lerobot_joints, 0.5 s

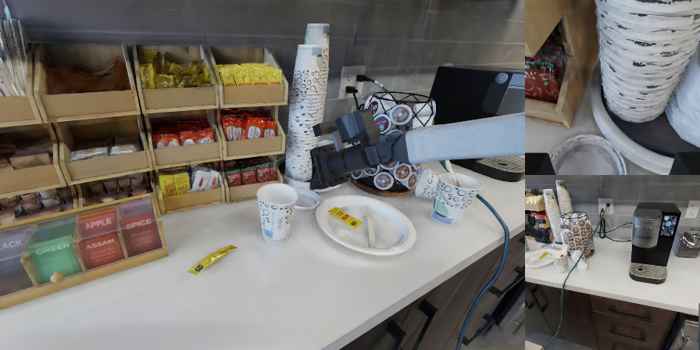R joints 13 147 123 -10 7 4, 655 129 55, 83 7 -55, 8 -100 0, 30. Camera 180 538 400, 79 -40 -46, -44 -90 2
{"j1.pos": 12.5, "j2.pos": 146.7, "j3.pos": 122.9, "j4.pos": -9.9, "j5.pos": 6.6, "j6.pos": 4.1, "grip.pos": 40}

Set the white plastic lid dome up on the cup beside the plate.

{"j1.pos": 12.0, "j2.pos": 151.4, "j3.pos": 126.2, "j4.pos": -8.2, "j5.pos": 7.7, "j6.pos": 5.3, "grip.pos": 42}
